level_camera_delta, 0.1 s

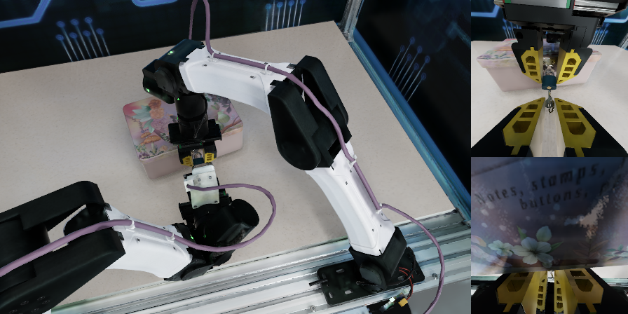R -82 632 400, 1 98 -20, 98 3 21, 23. L -71 642 355, -19 29 94, 98 -6 21, 12. Camera 702, 0 84 54, 100 0 0

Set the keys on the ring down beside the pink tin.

R500500504502500500477 L500497498500500501488
